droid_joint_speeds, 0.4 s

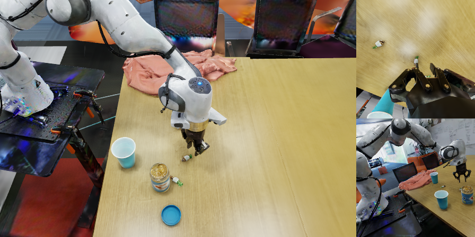R joints 15 60 -28 -83 31 137 107, 697 -94 90, 0 -4 -100, 75 -66 2, 42. Camera 719 -625 936, -10 62 -78, 99 16 0

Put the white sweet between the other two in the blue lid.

[-0.01, 0.00, 0.01, -0.01, 0.00, 0.02, 0.00, 0.52]
